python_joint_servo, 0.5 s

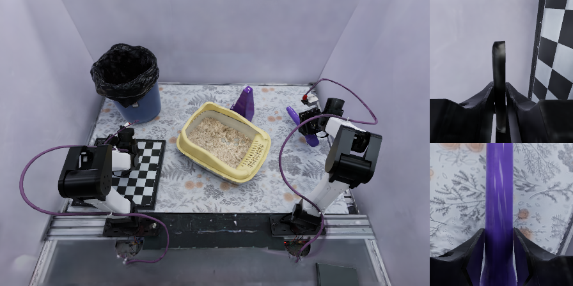R joints -20 100 61 -12 -23 -33, 413 -402 75, 68 17 -71, 34 -94 10, 34. L joints 3 89 23 31 -60 54, 260 482 98, 36 89 -29, -2 -30 -95, 12. Camera -193 19 887, 54 -2 -84, -1 -100 2
right.servo_j([-0.344, 1.752, 1.060, -0.203, -0.402, -0.577])
right.gripper.move(0.034)
left.servo_j([0.057, 1.556, 0.408, 0.533, -1.040, 0.936])
left.gripper.move(0.012)

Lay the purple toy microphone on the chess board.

right.servo_j([-0.344, 1.752, 1.060, -0.202, -0.402, -0.577])
right.gripper.move(0.000)
left.servo_j([0.067, 1.691, 0.380, 0.690, -1.064, 0.914])
left.gripper.move(0.000)
